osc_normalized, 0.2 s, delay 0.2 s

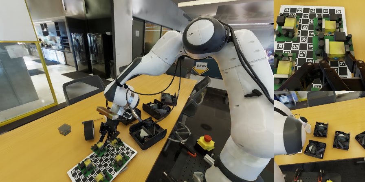R 532 249 78, -9 65 -75, 100 6 -7, 35. Camera 117 462 603, 59 -68 -42, -74 -67 4

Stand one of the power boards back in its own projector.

[0.039, -0.144, 0.095, -0.201, -0.051, 0.091, 0.99]
